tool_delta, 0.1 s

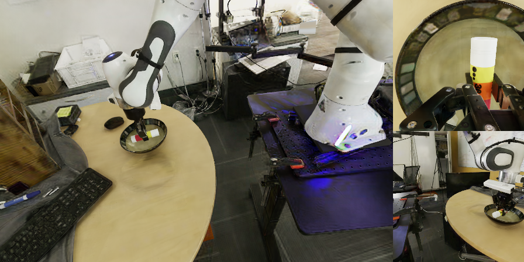R -280 601 606, 2 100 -2, 28 -2 -96, 29. Camera 654, -7 70 71, 99 10 0

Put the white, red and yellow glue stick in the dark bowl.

R494493518502498500471
